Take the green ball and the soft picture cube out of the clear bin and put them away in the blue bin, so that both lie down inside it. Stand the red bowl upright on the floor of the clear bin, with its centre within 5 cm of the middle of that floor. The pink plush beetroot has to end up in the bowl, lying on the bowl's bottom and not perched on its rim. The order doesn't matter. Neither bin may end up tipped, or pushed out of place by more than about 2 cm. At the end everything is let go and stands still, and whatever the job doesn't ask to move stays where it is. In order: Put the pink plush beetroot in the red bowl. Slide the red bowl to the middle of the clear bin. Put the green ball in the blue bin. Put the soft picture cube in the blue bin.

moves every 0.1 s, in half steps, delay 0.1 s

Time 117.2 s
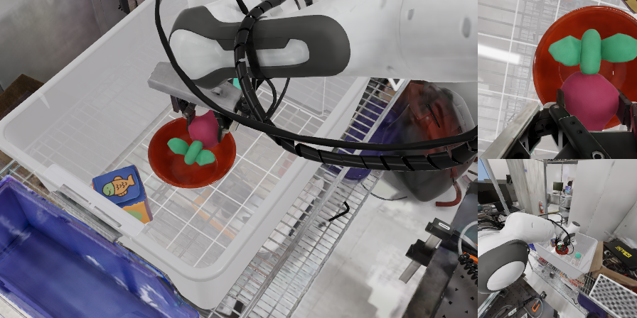C555 R486687393488598486407494537054e575583323

R470474498498506504490
R470474498498506504490
R468474496498506504490
R472474498498506504490
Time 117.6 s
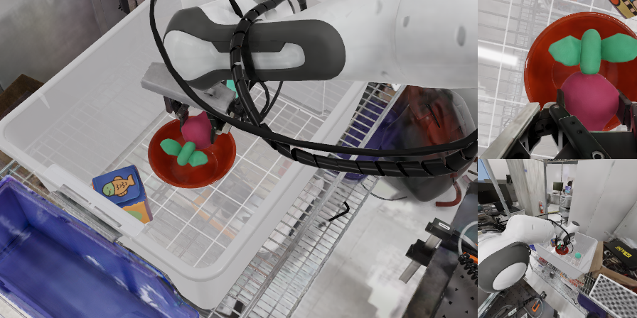C555 R483687392487598486407493537054e575585323

R478474500498506504490
R484474502498506502490
R488474502498506502490
R490472502498506502490
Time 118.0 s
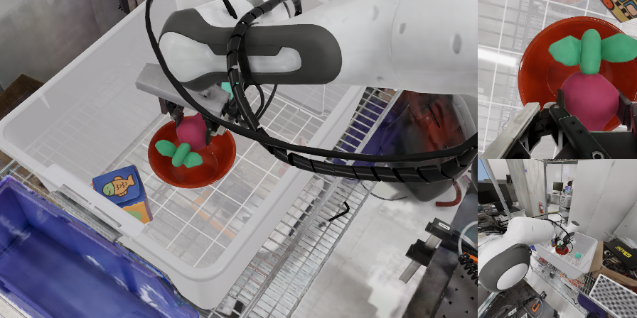C555 R481687392487598485407493537054e574588323

R492472502498506502490
R494476502
R500482502
R504490502
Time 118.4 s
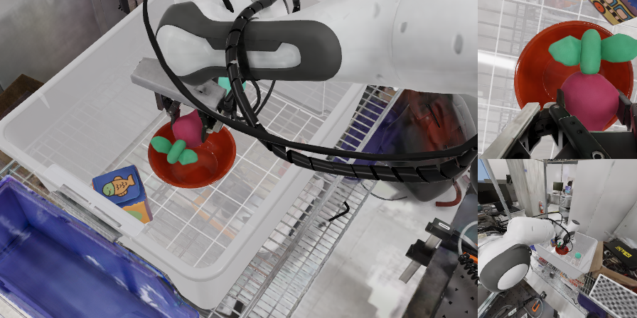C555 R479685392485598485408492539054e574588323

R506494500
R504496498
R504498498
R502498496
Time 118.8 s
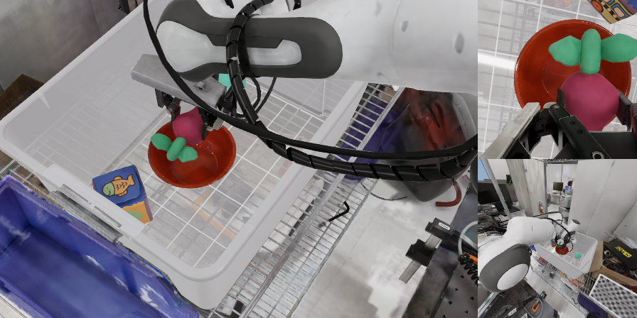C555 R479684392485598485409492540054e574588324

R502498496
R502498496
hold
R504500498
R504502498
R504502498
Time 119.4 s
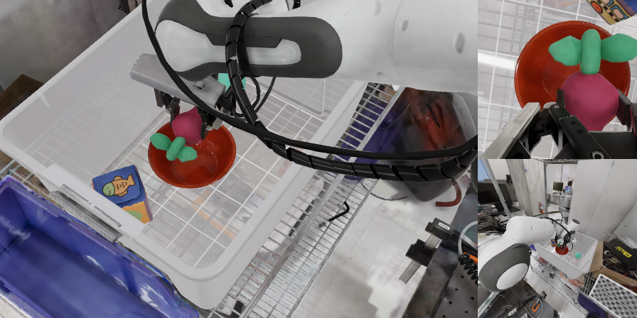C555 R479683392485598485409492540054e574588323

hold
hold
hold
hold
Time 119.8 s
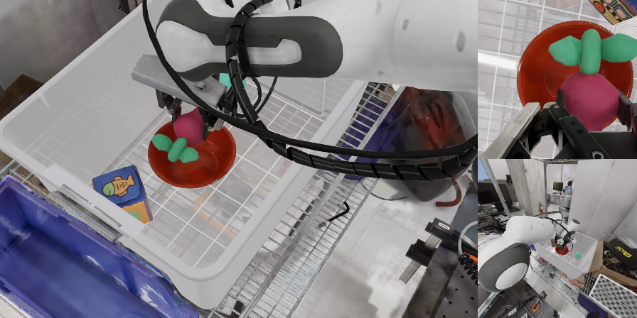C555 R480684392486598484409493540054e574587323

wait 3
R498516502
R498530500
R498550500
R496564502
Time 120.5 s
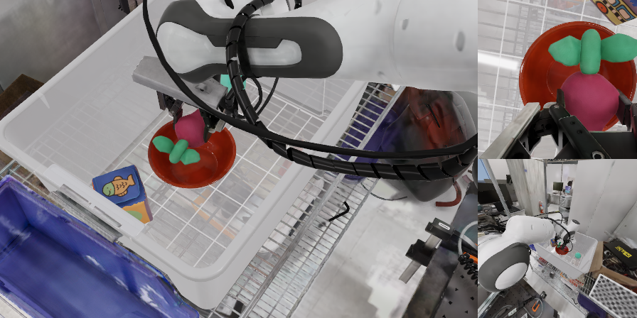C555 R481685391487598484409494540054e574587323

R492558506
R490558508
R486552508504498506490
R484546510504498506490
